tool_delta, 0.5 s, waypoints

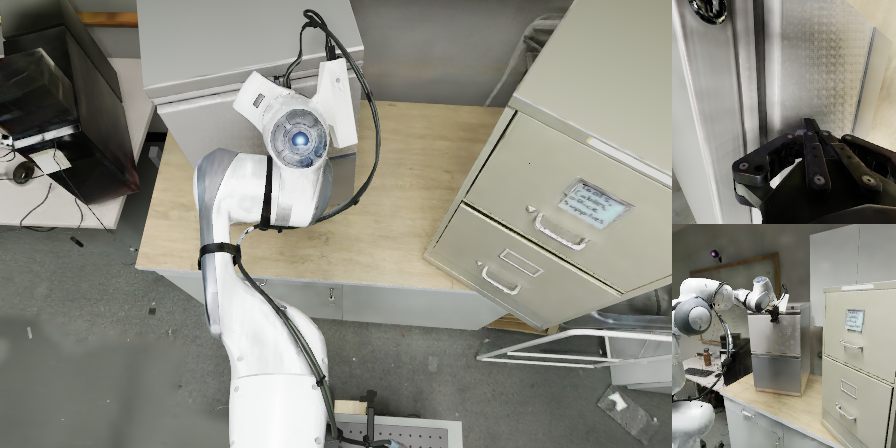R -103 725 521, -16 74 66, 15 68 -72, 2. Camera 1299, -1 93 37, 100 1 0

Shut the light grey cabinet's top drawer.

R494562489497501499538
